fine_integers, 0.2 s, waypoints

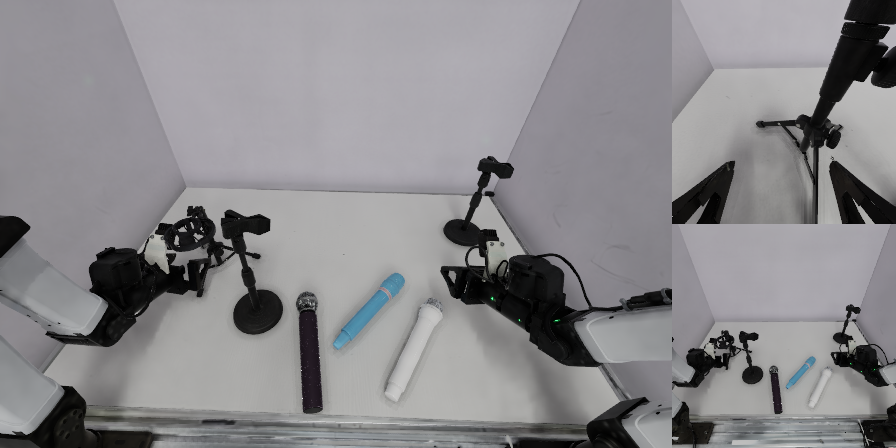R 330 -272 96, 86 28 -42, -21 95 21, 71. L 367 361 71, 91 -18 -36, -18 -98 4, 96. Camera -90 6 592, 76 0 -65, 2 -100 1
33026,-27200,9614,-802,20184,3516,7099,36659,36056,7104,24824,-1854,16871,9580

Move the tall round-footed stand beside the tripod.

32033,-23833,11836,-319,19900,3432,6988,36659,36056,7105,24824,-1854,16871,9580
